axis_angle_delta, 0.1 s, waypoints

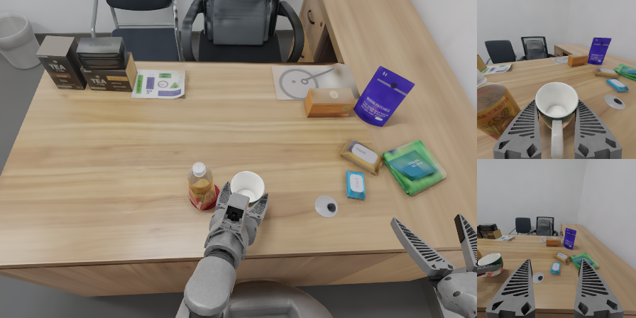R 341 -265 246, 94 -1 -35, 0 -100 3, 119. L 485 70 87, 80 -29 -53, -34 -94 1, 94. Camera 183 145 773, 51 -8 -86, -6 -100 6

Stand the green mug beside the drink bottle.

left position: 0.8 -0.4 -0.8; rotation: 0.37 0.62 0.69 0.4; gripper: 5.2
